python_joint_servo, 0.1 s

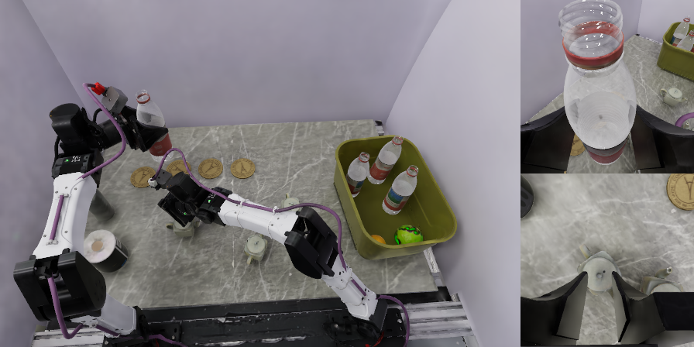R joints 57 133 115 -23 0 0, 326 214 123, 40 64 -65, 85 -53 0, 31. L joints 8 92 86 -1 60 6, 451 226 378, 61 -79 -5, -79 -61 1, 59. Camera -124 -5 955, 57 -4 -82, -6 -100 0
right.servo_j([0.999, 2.317, 2.011, -0.406, -0.007, 0.000])
right.gripper.move(0.031)
left.servo_j([0.146, 1.600, 1.504, -0.025, 1.048, 0.099])
left.gripper.move(0.059)

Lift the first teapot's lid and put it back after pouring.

right.servo_j([1.001, 2.352, 1.996, -0.394, -0.007, 0.003])
right.gripper.move(0.030)
left.gripper.move(0.054)
